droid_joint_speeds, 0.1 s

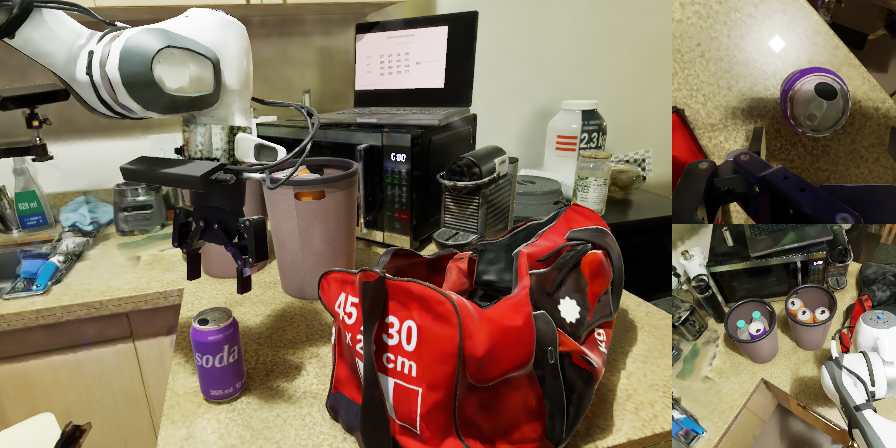R joints 2 -24 5 -151 0 117 -11, 340 34 160, -18 -5 -98, -29 96 1, 89. Camera 95 -487 438, 63 70 -33, 73 -68 -5

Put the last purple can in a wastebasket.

[-0.01, -0.02, 0.01, -0.04, 0.01, -0.01, 0.02, 0.00]
